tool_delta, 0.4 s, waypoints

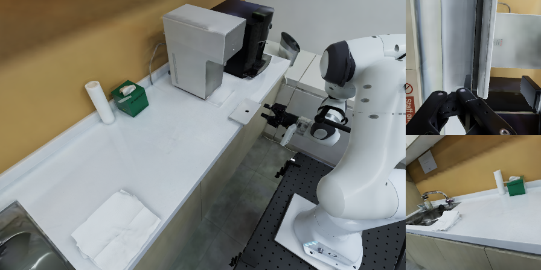R 312 710 740, -82 0 57, -2 -100 -3, 60. Camera 738, 0 78 63, 100 0 0

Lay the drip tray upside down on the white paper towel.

R495487533500501504501
